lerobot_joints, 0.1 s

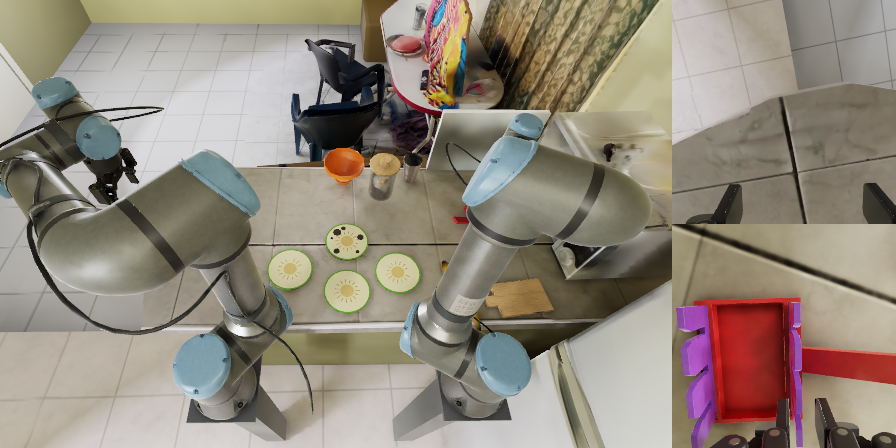R joints 61 -75 111 -127 -88 131, 528 -430 90, -1 4 -100, -34 94 4, 21. L joints -42 -92 -102 -78 90 -33, 430 581 242, 0 0 -100, 99 -17 0, 79. Camera -191 47 997, 57 -2 -82, -1 -100 1
{"right_j1.pos": 61.3, "right_j2.pos": -74.7, "right_j3.pos": 111.3, "right_j4.pos": -126.5, "right_j5.pos": -87.9, "right_j6.pos": 131.2, "right_grip.pos": 23, "left_j1.pos": -42.3, "left_j2.pos": -92.4, "left_j3.pos": -101.6, "left_j4.pos": -77.5, "left_j5.pos": 90.0, "left_j6.pos": -32.6, "left_grip.pos": 91}

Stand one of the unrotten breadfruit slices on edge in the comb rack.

{"right_j1.pos": 62.0, "right_j2.pos": -74.8, "right_j3.pos": 111.6, "right_j4.pos": -126.7, "right_j5.pos": -87.9, "right_j6.pos": 131.9, "right_grip.pos": 23, "left_j1.pos": -42.3, "left_j2.pos": -92.4, "left_j3.pos": -101.6, "left_j4.pos": -77.5, "left_j5.pos": 90.0, "left_j6.pos": -32.6, "left_grip.pos": 91}
